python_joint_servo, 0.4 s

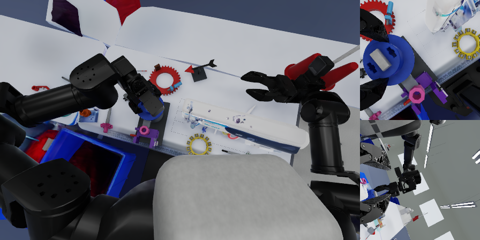R joints 149 -146 -156 -79 -56 26 91, 418 -91 340, -23 94 25, 87 31 -38, 53. L joints -39 71 -55 -132 -16 21 -85, 320 234 159, -8 -10 -99, -81 59 0, 72. Camera 149 58 863, 20 5 -98, 24 -97 0
right.servo_j([2.596, -2.544, -2.722, -1.378, -0.971, 0.459, 1.588])
right.gripper.move(0.053)
left.servo_j([-0.689, 1.246, -0.952, -2.299, -0.272, 0.358, -1.481])
left.gripper.move(0.072)

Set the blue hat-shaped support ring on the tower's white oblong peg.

left.servo_j([-0.688, 1.240, -0.954, -2.292, -0.272, 0.362, -1.485])
left.gripper.move(0.085)
